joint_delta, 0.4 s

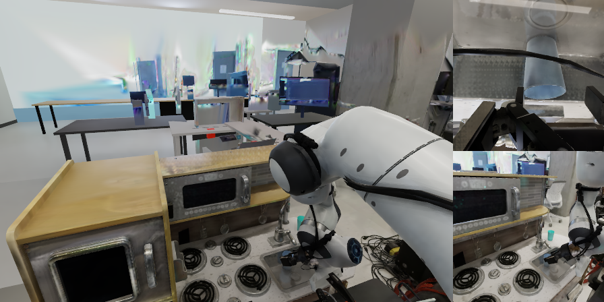R joints 9 66 -24 -105 146 135 -147, 612 -148 8, 69 13 -71, -19 98 0, 68. Camera 6 306 720, 90 -27 -33, -29 -96 0

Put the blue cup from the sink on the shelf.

R491542502549501502513501
